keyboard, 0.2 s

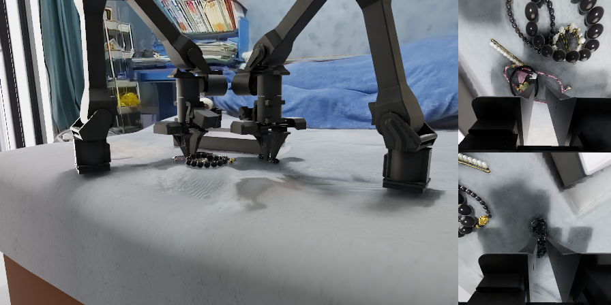R 97 158 781, 1 100 0, 88 0 48, 12. L -103 160 828, 0 100 0, -64 0 -77, 16. Camera 172, 0 19 98, 100 1 0

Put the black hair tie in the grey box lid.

R> r13 x12
